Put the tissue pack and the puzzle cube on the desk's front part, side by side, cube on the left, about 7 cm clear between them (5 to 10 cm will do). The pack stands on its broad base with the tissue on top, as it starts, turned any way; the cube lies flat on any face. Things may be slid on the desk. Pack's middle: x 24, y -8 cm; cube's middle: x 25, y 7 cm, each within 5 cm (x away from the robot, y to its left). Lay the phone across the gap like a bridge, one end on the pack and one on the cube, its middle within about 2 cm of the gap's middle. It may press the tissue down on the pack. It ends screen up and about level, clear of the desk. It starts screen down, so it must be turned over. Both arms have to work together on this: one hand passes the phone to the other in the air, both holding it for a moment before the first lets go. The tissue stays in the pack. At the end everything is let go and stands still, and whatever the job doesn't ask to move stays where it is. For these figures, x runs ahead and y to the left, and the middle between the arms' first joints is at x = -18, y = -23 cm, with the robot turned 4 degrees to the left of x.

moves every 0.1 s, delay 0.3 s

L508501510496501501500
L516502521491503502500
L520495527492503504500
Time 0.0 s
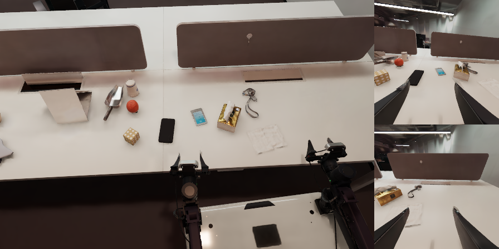C558 R650747381489501599599500511088 L503745360499497600600495501088

L520490529493503504500
L521492530492503504500
L512492519496501502500
L513494519495502502500
L518496525492503502500
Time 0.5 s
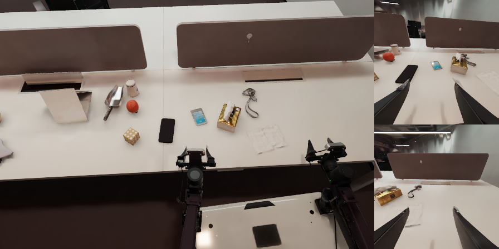C558 R650747381489501599599500511088 L512749371505516599600498496088

L524498530490504503500
L515500518493502502500
L514500518493502502500
L518500525490503503500
L523500529488504503500
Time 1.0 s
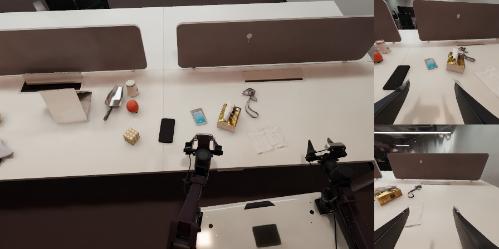C558 R650747381489501599599500511088 L520749382509531595600501491088

L515500518492503501500
L515502517491503501500
L520502523489504502500
L525501528488505502500
L516502516492503502500
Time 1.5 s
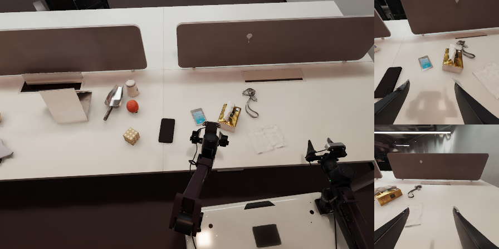C558 R650747381489501599599500511088 L528750393511545588599503486088

L516502516492503502500
L520501523490503502500
L524501527489504502500
L516502516491503501500
L516504515491503501500
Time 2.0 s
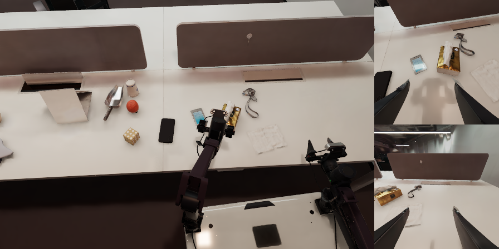C558 R650747381489501599599500511088 L536751405513559579598504480088

L520504522489504502500
L525506526487505502500
L516505514490503502500
L513506510491503502500
L514504513491503502500
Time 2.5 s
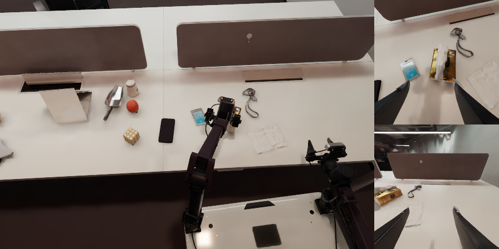C558 R650747381489501599599500511088 L545752418515572568597504475088

L515505513491504502500
L512505508491503502500
L509504505493503501500
L507503504494503501500
L507502503495502501500
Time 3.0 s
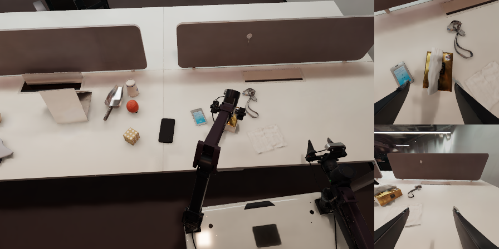C558 R650747381489501599599500511088 L552756427515581556596503471088

L506501502496502501500
L506501502497502500500
L505500502497502500500
L505500502496502500500
L504500500497502501500
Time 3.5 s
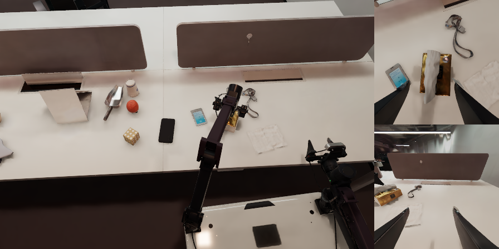C558 R650747381489501599599500511088 L555758430515585550595502469088

L502500497
L501498497
L501496498
L502496498
L501496499
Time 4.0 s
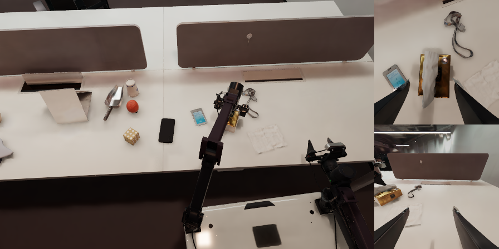C558 R650747381489501599599500511088 L556759431515587546594501467088

L501497499
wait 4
L500513498498500500500
L500527497497501501500
L502534503496501501488
L504532510497501501488
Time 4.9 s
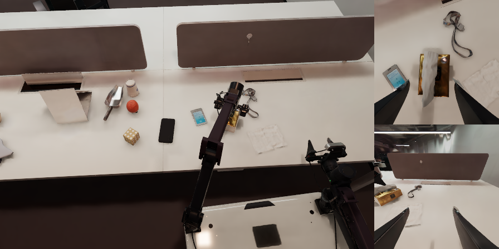C558 R650747381489501599599500511088 L556759431515588545594501466088

L503528508498500501493
L499525502
L498519501
L498522500
L492520488497497501500
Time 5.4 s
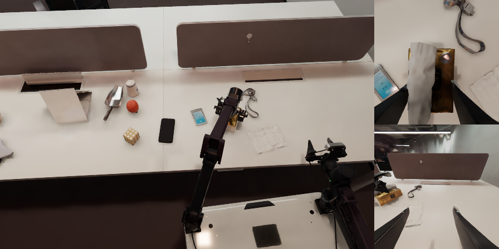C558 R650747381489501599599500511088 L558773431514591540594501465077

L485518475492494502500
L479519462487491504500
L475519454484490505500
L481519464487492504500
L481518463486492504500
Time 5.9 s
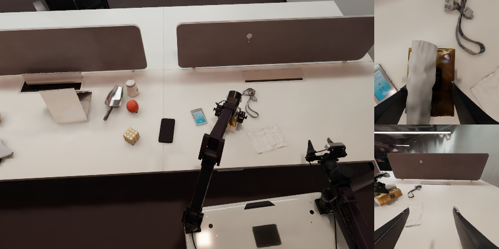C558 R650747381489501599599500511088 L556774429515588544595500468076

L479518459486491504500
L481518463486493504500
L483518466486493504500
L483517466487493504500
L482517464486493504500
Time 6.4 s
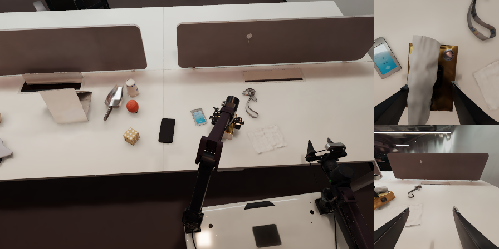C558 R650747381489501599599500511088 L550774417509592537598499479076

L484517468487494504500
L488516475489496503500
L489516476489496503500
L489516476489496503500
L488516475489496503500
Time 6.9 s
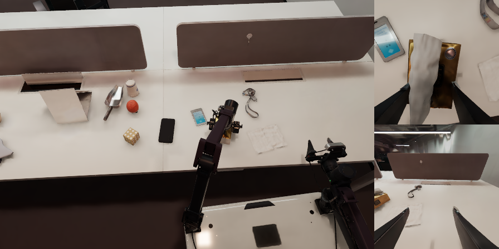C558 R650747381489501599599500511088 L547774410505594532599499486076

L488516476489496503500
L489516476489496503500
L489516476489497503500
L490516477489497503500
L491516479490498503500
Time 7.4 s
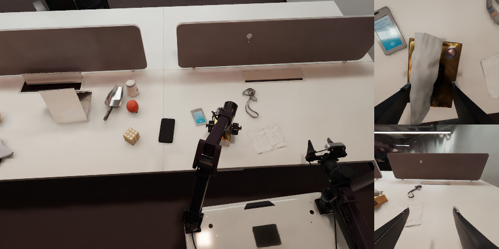C558 R650747381489501599599500511088 L545774407504595530599499489076

L492515481490498503500
L492515483490498502500
L492515483490498502500
L494515484491499502500
L495515484491499502500
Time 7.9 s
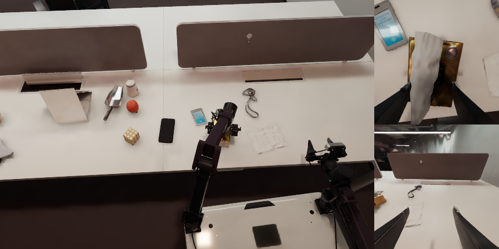C558 R650747381489501599599500511088 L544774405503596529600500490076

L494515484491499502500
L494515484491499502500
L497504492496499501500
L500493500500500500500
L499482499499497500512
L498472498499494500512
L490460496499489500507
L482453493499486501500
L470466492499485502500
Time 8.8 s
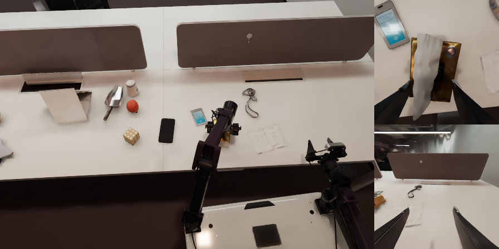C558 R650747381489501599599500511088 L544770404503596527600499492084

L461483491498487502500
L457493492498488502500
L473497495499492502500
L474498496499493501500
L469500494499493500500
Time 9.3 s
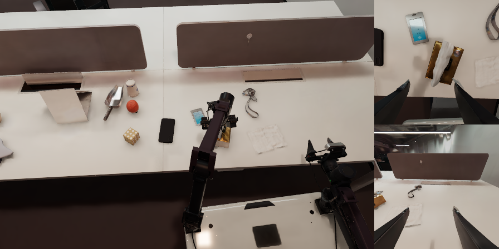C558 R650747381489501599599500511088 L534754402498596527599499510087

L459499494499491501500
L473499498500494501500
L475500497500495501500
L469500496500493500500
L459499495500491500500
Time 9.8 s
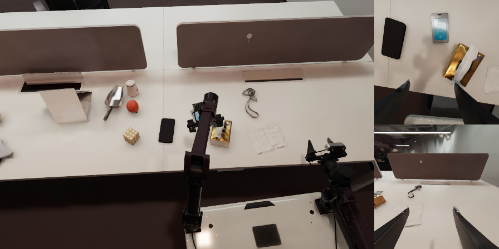C558 R650747381489501599599500511088 L519753400494596526597500523087

L473499497500494501500
L476500497500495501500
L470500496499494500500
L460499495499491500500
L473499496499494501500
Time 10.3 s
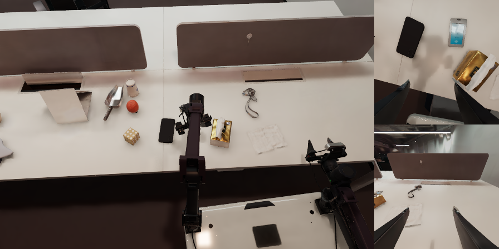C558 R650747381489501599599500511088 L506752398492596525594500533087

L475499495499495501500
L470499494499494500500
L460498493500491501500
L473498495500494501500
L475498496500495500500
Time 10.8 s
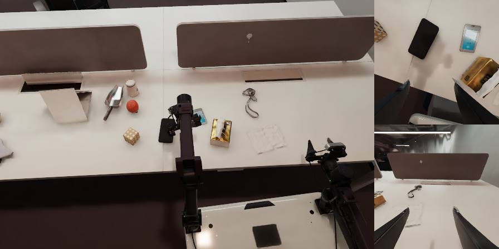C558 R650747381489501599599500511088 L492752396489597524591500542087

L469499496499494500500
L460499494499492501500
L474502495498495500500
L475503497498495500500
L469503497498493500500
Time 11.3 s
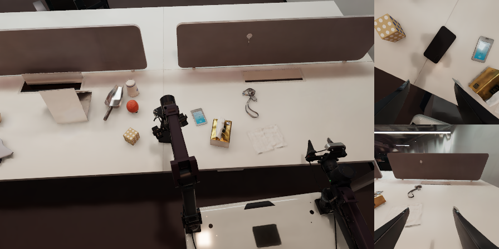C558 R650747381489501599599500511088 L477751394486596523585499552087

L461504496498491500500
L474503496498494500500
L476507499499494500500
L470510501499493500500
L462513503499491500500
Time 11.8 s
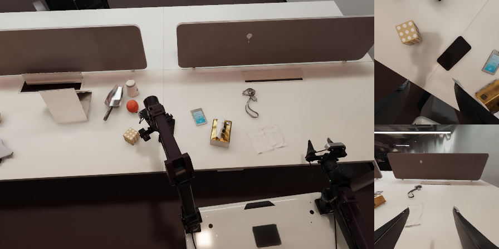C558 R650747381489501599599500511088 L462751392484596521579500562087

L473508502499493500500
L477511505499493500500
L473515507499492500500
L467521508499490500500
L475514504499493500500
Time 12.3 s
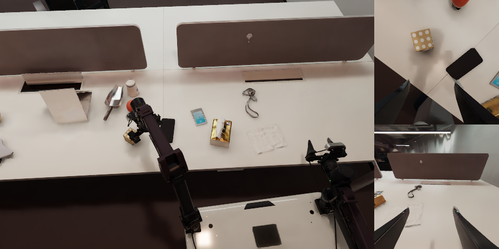C558 R650747381489501599599500511088 L449754393482597519572500570088

L480513506499494501500
L480514508499493501500
L481518507499493500500
L483515505499494500500
L484510504499495501500
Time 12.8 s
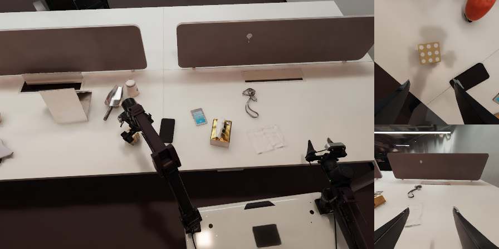C558 R650747381489501599599500511088 L438761397480597516564500577088

L490507501499496501500
L493507500499497500500
L491507500499497500500
L491508500499496500500
L492508500498496500500
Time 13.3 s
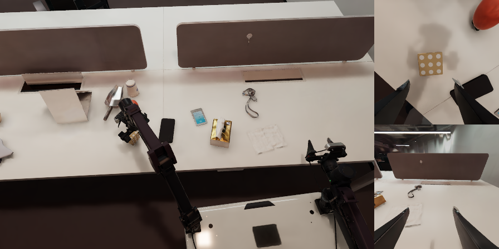C558 R650747381489501599599500511088 L433766401479597515560500580088

L492507500498497500500
L492507499498497500500
L493506498498497500500
L495505497
L497503497
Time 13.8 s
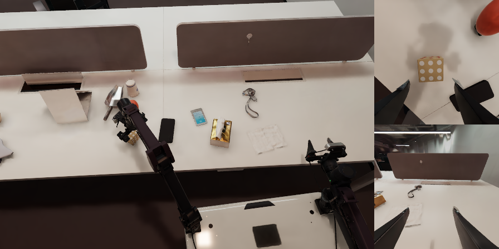C558 R650747381489501599599500511088 L430769402479597515558500582088

L498503497
L497503497
L498503497
L498502497
L499501498
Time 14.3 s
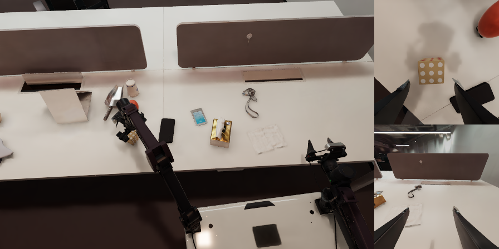C558 R650747381489501599599500511088 L429769402479597514556500583088

hold
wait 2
L496508502502499503500
L493514505504498505500
L493507507504499505500
L493502509504500504500
